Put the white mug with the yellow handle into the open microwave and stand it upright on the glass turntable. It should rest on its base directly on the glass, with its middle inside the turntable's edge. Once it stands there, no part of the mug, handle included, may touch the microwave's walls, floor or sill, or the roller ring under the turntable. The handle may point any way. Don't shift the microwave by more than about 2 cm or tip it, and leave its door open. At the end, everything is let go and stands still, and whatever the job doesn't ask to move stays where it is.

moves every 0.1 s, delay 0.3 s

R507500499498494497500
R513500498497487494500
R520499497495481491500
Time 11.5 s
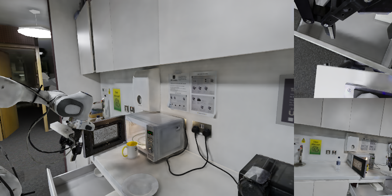C508 R394599439466593488417476550087e347512352

R524498499495477490500
R527497501494475489500
R528496502494474489500
R529496503494474488495
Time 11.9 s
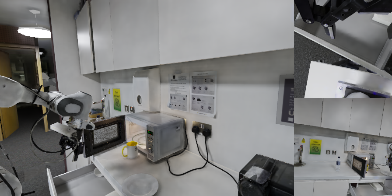C508 R397600437473595482411482541087e348511352

R529496504494474488495
R529497505494474488494
R528497506494474489500
R528497507495474489500
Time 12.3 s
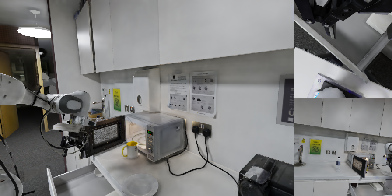C508 R404600436489595472402494518084e350510355

R528497508495474489500
R527498508495474489500
R526499508495474488500
R525501508494473488500
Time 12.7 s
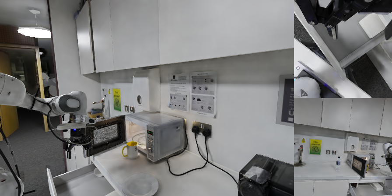C508 R412599436510593465401507490080e351510357

R524501508494473489500
R523501509494473489494
R522501511495474489494
R522501512495474489494
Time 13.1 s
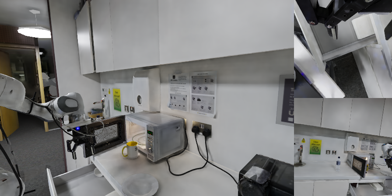C508 R419599438527589464406515468080e351509357

R521501513495473489500
R520501514495473489500
R519501515495473489500
R517501516495473489500
